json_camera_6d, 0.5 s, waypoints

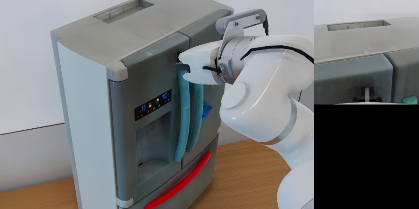R 53 -88 801, -47 -12 87, 85 -31 42, 0. Camera 952, 0 -81 -59
{"arm": {"position": [0.053, -0.088, 0.801], "rotation": [-0.219, -0.945, -0.245, 0.854, -0.307, 0.420], "gripper": 0.000}}

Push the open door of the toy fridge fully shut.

{"arm": {"position": [0.069, -0.089, 0.782], "rotation": [-0.232, -0.942, -0.242, 0.848, -0.318, 0.423], "gripper": 0.051}}
